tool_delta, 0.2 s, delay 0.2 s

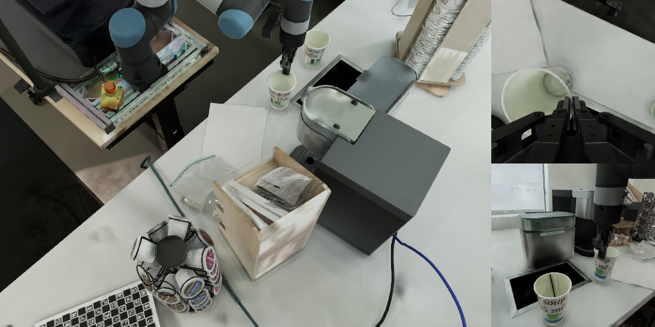R 133 964 825, -4 99 -12, 34 12 93, 4. Camera 1105, 1 89 46, 100 -1 0

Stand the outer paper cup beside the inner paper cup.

R505526499500501500499
